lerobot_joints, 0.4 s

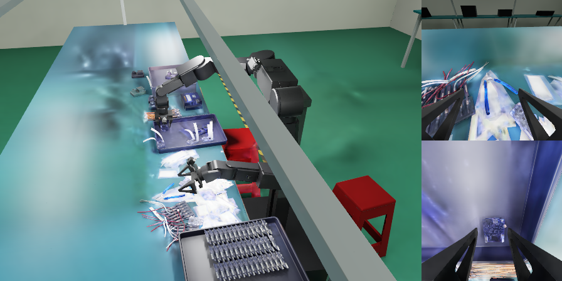R joints -75 31 104 -41 -22 66 13, 528 -341 27, -1 -1 -100, 100 7 -1, 54. L joints -3 -5 1 105 5 0 -33, 450 228 81, 93 -1 -36, -1 -100 0, 100. Camera 436 1321 1048, -9 -82 -56, -99 11 0
{"right_j1.pos": -75.2, "right_j2.pos": 31.3, "right_j3.pos": 104.2, "right_j4.pos": -41.0, "right_j5.pos": -21.8, "right_j6.pos": 66.2, "right_j7.pos": 12.6, "right_grip.pos": 54, "left_j1.pos": -3.1, "left_j2.pos": -5.0, "left_j3.pos": 1.4, "left_j4.pos": 105.0, "left_j5.pos": 5.3, "left_j6.pos": 0.1, "left_j7.pos": -33.1, "left_grip.pos": 100}

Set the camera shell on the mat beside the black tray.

{"right_j1.pos": -75.1, "right_j2.pos": 42.1, "right_j3.pos": 97.8, "right_j4.pos": -56.1, "right_j5.pos": -60.2, "right_j6.pos": 54.5, "right_j7.pos": 52.5, "right_grip.pos": 55, "left_j1.pos": -3.1, "left_j2.pos": -5.0, "left_j3.pos": 1.4, "left_j4.pos": 105.0, "left_j5.pos": 5.3, "left_j6.pos": 0.1, "left_j7.pos": -33.1, "left_grip.pos": 99}
